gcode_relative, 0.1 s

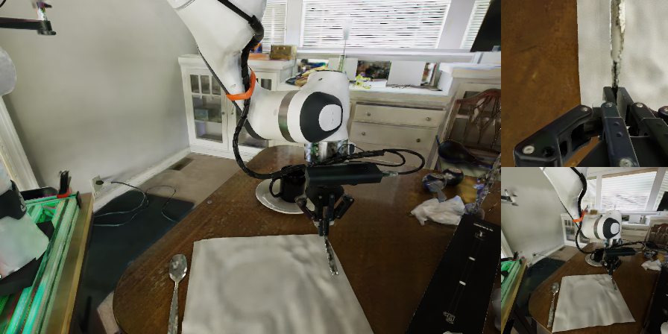R 633 -157 73, -2 -20 -98, -92 38 -6, 10. Camera 288 -525 473, 35 82 -45, 92 -39 0

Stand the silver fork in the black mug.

G91 G1 X5.4 Y11.2 Z10.6 A2.3 B-2.2 C-2.5 S0.0
